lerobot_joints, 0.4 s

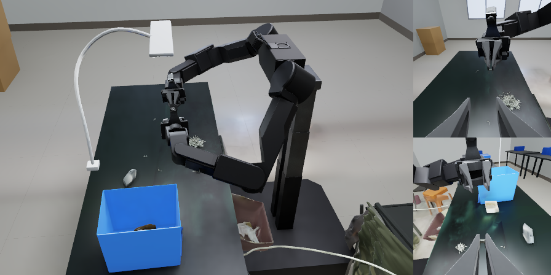R joints -53 41 67 -90 -67 41 11, 422 -35 240, 7 98 -20, 99 -9 -8, 7. L joints 34 -33 -28 84 67 -62 -36, 431 93 257, 9 -99 -14, -100 -9 -1, 32. Camera 432 1384 1056, -9 -82 -56, -99 11 0
{"right_j1.pos": -53.4, "right_j2.pos": 41.1, "right_j3.pos": 67.2, "right_j4.pos": -90.0, "right_j5.pos": -66.7, "right_j6.pos": 41.1, "right_j7.pos": 11.5, "right_grip.pos": 7, "left_j1.pos": 34.4, "left_j2.pos": -33.3, "left_j3.pos": -27.8, "left_j4.pos": 84.3, "left_j5.pos": 67.2, "left_j6.pos": -61.9, "left_j7.pos": -35.5, "left_grip.pos": 32}

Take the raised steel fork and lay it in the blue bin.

{"right_j1.pos": -53.5, "right_j2.pos": 38.4, "right_j3.pos": 65.6, "right_j4.pos": -86.4, "right_j5.pos": -63.7, "right_j6.pos": 45.1, "right_j7.pos": 6.1, "right_grip.pos": 4, "left_j1.pos": 34.7, "left_j2.pos": -27.3, "left_j3.pos": -27.9, "left_j4.pos": 79.9, "left_j5.pos": 64.0, "left_j6.pos": -65.8, "left_j7.pos": -33.0, "left_grip.pos": 33}
